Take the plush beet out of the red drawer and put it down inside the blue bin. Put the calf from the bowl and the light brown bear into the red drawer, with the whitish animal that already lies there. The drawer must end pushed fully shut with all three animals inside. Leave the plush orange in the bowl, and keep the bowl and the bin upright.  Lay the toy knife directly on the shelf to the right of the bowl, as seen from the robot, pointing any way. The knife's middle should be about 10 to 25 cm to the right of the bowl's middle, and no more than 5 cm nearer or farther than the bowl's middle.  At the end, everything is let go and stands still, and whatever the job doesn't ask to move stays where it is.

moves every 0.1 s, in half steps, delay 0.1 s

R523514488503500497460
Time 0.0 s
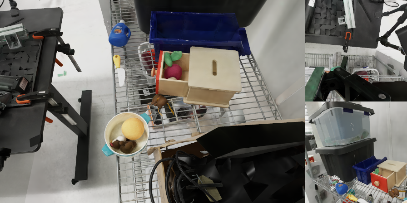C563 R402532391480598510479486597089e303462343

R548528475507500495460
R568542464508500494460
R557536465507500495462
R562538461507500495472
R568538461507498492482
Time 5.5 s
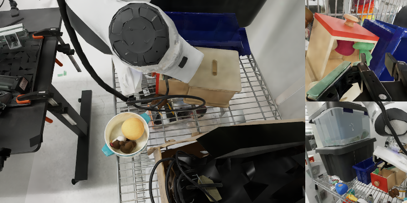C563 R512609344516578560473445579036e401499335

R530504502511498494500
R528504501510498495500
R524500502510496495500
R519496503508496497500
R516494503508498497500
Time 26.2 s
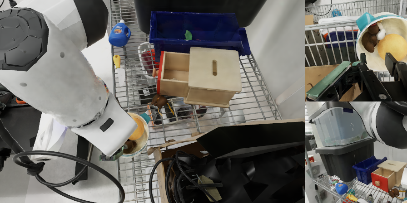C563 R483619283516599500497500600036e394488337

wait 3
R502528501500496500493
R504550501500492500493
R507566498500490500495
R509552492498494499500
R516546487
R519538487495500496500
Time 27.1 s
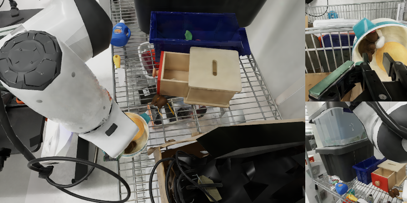C563 R482627285515599503492498600029e396491335

R521532491495500496500
R519530490495500496500
R516524490495500496500
R515520489495500496500
R515520489495500496500
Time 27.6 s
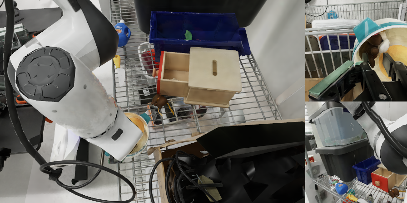C563 R483633285514599503492498600029e399495334

R513520490495500496500
R515522492495500496500
R514520493
R511516494
R508512497
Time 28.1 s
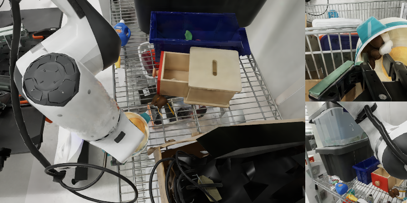C563 R484635284515599502492499600029e400497334

R507510495
R507510495
R507508495
R505506494
R504504495
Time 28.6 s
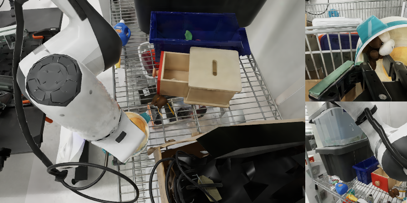C563 R485636284516599502492500600029e400498334

R503502497
hold
hold
R500498497500500500471
R500498500500500500471
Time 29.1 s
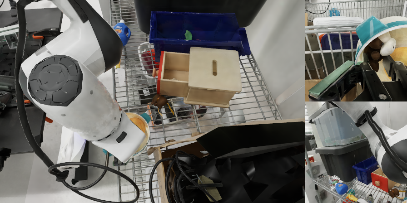C563 R485637284516599501492500600027e401499333

R500498500500500500475
R499498502500500500479
R499498502500500500479
R499498502500500500479
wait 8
R497480500
R496462499
R493438496
R487418494
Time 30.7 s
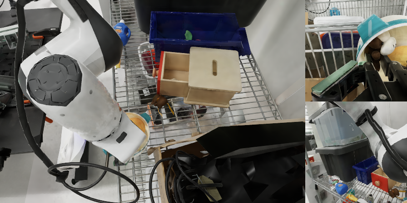C563 R486636283517599501492501600021e400498334

R475386495
R464362496
R470352519502502507490
R479350543503506508490
R495388570505516510490
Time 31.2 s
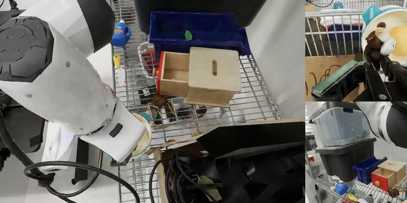C563 R488616281520598500491502600021e394489335

R508428586505526510490
R510464583504530511490
R514488578502532513490
R520496572501530511490
R529496567501530511490
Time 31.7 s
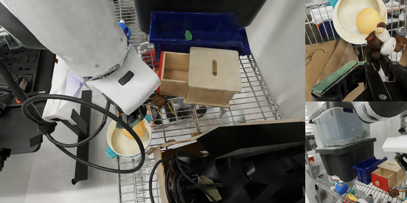C563 R494604297520598502504497600021e390483342

R523498544499522510490
R530500542499522510490
R537502543497524510490
R545502552497528510490
R534502540497522510490
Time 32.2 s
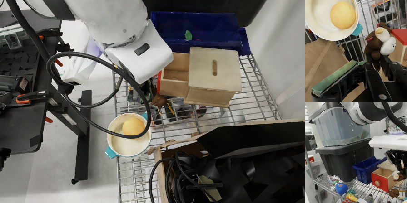C563 R501603309519598503517494598021e391484348

R537504545497522510490
R540504545497524510490
R547502553497528510490
R537500537494522510490
R540502542494522510490
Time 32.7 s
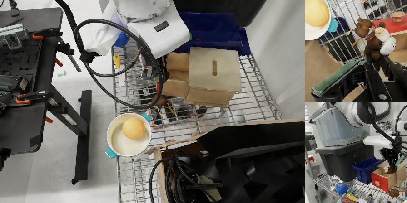C563 R509603322519598503529492595021e395488353

R543502545494524510490
R549502553497526510490
R538502538494522510490
R540506540494524510490
R542510544494528510490
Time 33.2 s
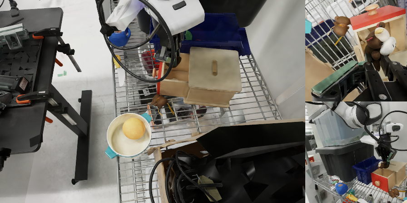C563 R517603334518598503540490591021e398494357

R542510544494530510490
R534538534492522509490
R523566520491514508490
R513580506491510508490
R508586497492508506490
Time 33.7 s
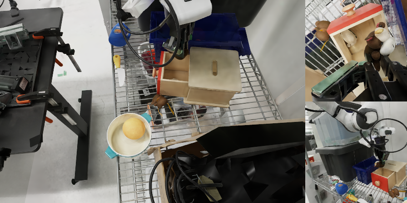C563 R523608342516599502550490586021e402501360

R508578494493506505490
R510554495496506502490
R511544496497506500490
R511536496498506499490
R510536498500506500490
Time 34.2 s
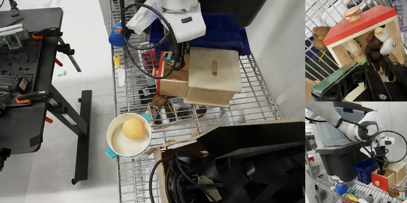C563 R522620342514599499550494586021e405508361

R510528498500506500490
R510526498
R510522498
R508522499
R508524499
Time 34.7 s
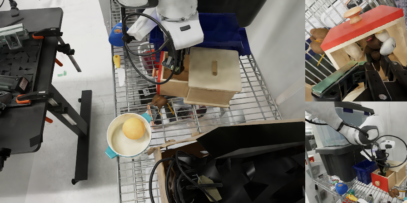C563 R522624342514599499551494586021e406511361

R508524499
R508524499
R508518499
R508512499
R508508499
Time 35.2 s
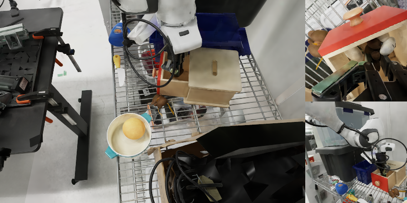C563 R522628342514599499551494586021e407513361

R508504499
R508504499
R506504500
hold
hold
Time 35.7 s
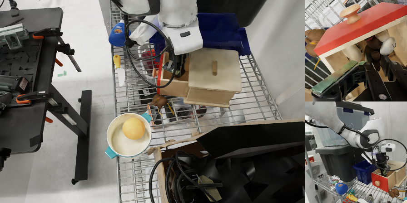C563 R524628342514599499553493585021e408514360

R496500499
R494498500
R494496500
R494496500
R496496499
R496496499
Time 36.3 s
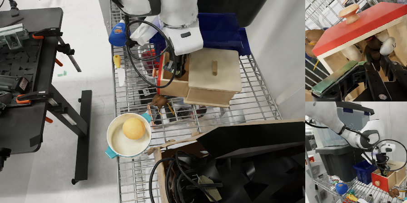C563 R524629342514599499553493585021e408515360

R497496497
R497498497
R497496497499500502514
R497496497499500502509
R498496499499500502509
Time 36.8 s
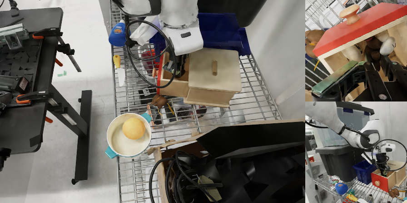C563 R524629342514599499553493585024e408515360

hold
hold
hold
hold
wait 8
R490454499498500499521
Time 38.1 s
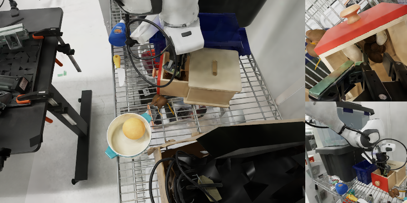C563 R524628342513599499553494585029e407514360

R481408497498500499521
R465392486500492500518
R447394478502486501508
R444428476501470498500
R445464479500456500500
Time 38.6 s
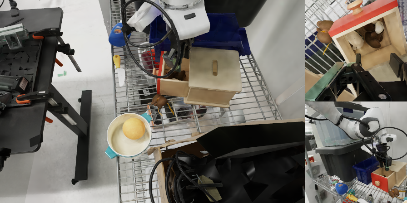C563 R523614339514599498550494586051e404506359

R449494480501448498500
R458508482501444496500
R464514480501442493500
R467514477501442493500
R468512475501442493500
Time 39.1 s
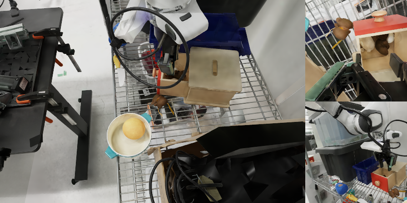C563 R516612334513599502523495597051e401498355

R468512475501440490500
R468510475501440490500
R468510475501440490500
R471510478501442490500
R476510479501442490500
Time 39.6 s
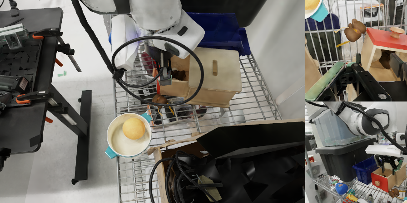C563 R510614328513599507489494599051e400495349

R479510482501442490500
R480512483499442489500
R483512486499442489500
R485512487499442489500
R483520483501444490500
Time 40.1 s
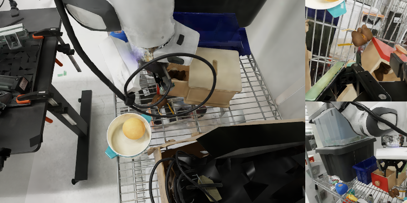C563 R506616324511599512456494590051e399494342

R483524480499450492500
R483526480501458493500
R489530485500464494500
R497532492500470494500
R503534497501474496500
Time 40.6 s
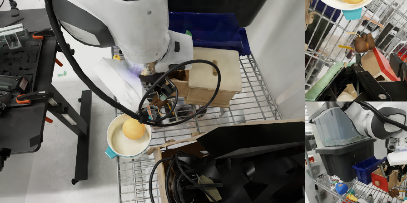C563 R503619319510598515434495575051e398494337

R506536500501478496500
R510536498501480496500
R512534495501480496500
R517532496501482496500
R517526496501486496500
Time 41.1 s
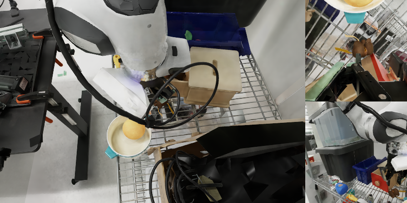C563 R502623319508598516426495567051e399496336

R518520497501490496500
R517516499501492496500
R517514499501494496500
R516514500501494496500
R514514499503494497500
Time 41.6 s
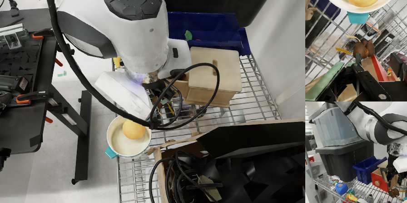C563 R502624319508598516424495565051e400497335

R514514499
R510512498
R508506499
R504502501
R503498503
